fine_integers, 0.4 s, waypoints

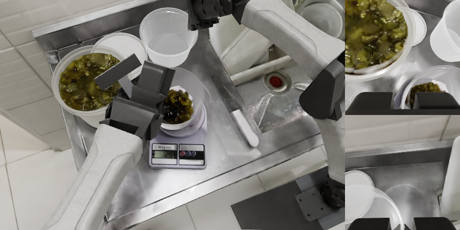R 551 -146 143, 65 12 -75, -1 -99 -16, 4. L 351 56 150, 63 -4 -78, 17 -97 18, 3. Camera 84 99 764, 35 -14 -92, -38 -93 0
55114,-14577,14303,-28017,1009,-10393,363,35080,5644,14993,28375,3320,9912,319

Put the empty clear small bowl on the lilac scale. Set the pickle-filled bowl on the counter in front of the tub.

51102,-13712,13980,-28006,415,-10160,0,31741,12433,14163,28693,3284,9705,0
